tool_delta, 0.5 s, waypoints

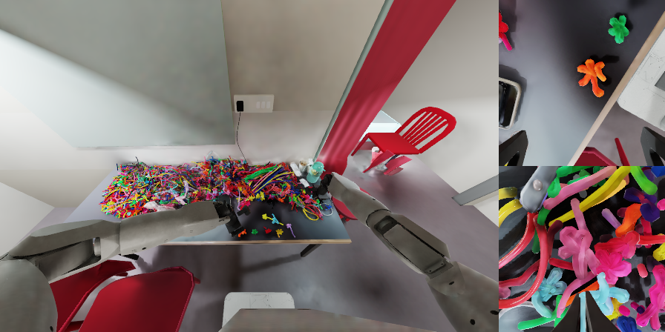R 438 852 495, -18 98 -1, -3 0 100, 4. L -80 765 286, 17 98 10, 49 1 -87, 89. Base. Camera 899, 0 73 69, 100 1 0

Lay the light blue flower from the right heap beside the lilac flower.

R503502438497500500496 L500500500500500500501
